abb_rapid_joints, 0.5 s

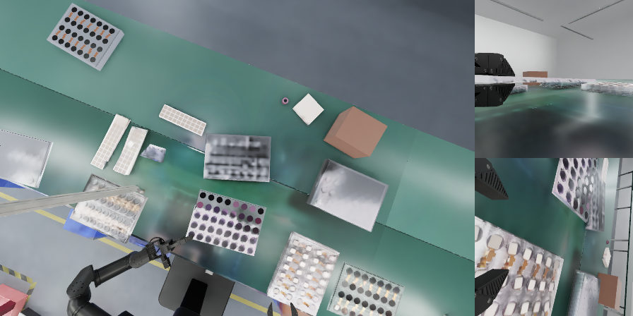R joints 43 -7 -63 -139 -15 38 69, 262 -456 156, 75 30 -58, 37 -93 0, 108. L joints -1 82 -53 -117 -42 2 37, 363 171 103, 70 -72 -4, -1 4 -100, 12. Camera 844 51 1307, 7 3 -100, 38 -92 0
T_ROB_R: MoveAbsJ [43.2,-7.3,-62.8,-139.1,-14.7,38.2,68.6], vmax, fine, tool0;
T_ROB_R: g_MoveTo 107.8;
T_ROB_L: MoveAbsJ [-1.2,82.0,-52.5,-117.3,-42.4,2.3,37.0], vmax, fine, tool0;
T_ROB_L: g_MoveTo 11.5;

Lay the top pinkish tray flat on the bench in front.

T_ROB_L: MoveAbsJ [7.0,94.6,-59.5,-128.7,-48.3,8.4,46.1], vmax, fine, tool0;
T_ROB_L: g_MoveTo 0.0;
